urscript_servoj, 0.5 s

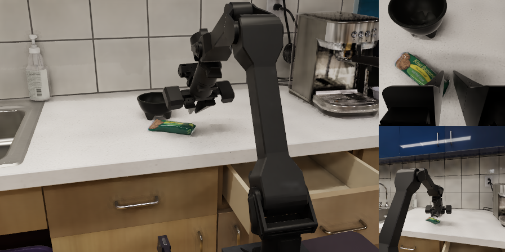R joints -2 120 91 -24 -4 -7, 539 -3 245, 61 6 -79, 12 -99 1, 14. Camera -437 253 572, 91 -23 -35, -24 -97 0
servoj([-0.0305, 2.0893, 1.5932, -0.4247, -0.0778, -0.1251])
rq_move(212)

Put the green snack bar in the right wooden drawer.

servoj([-0.0440, 2.2547, 2.0023, -0.9241, -0.2963, -0.6787])
rq_move(82)
